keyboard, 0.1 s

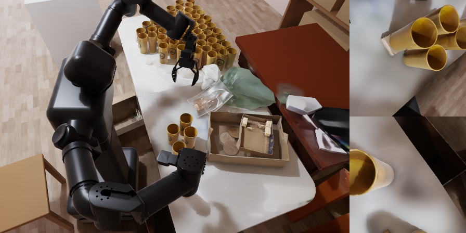R 64 989 362, 0 100 0, 29 0 96, 94. L 51 931 854, -16 82 -55, -96 -1 28, 86. Camera 1154, 1 82 58, 100 -1 0

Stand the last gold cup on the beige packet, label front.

R> d1 f11
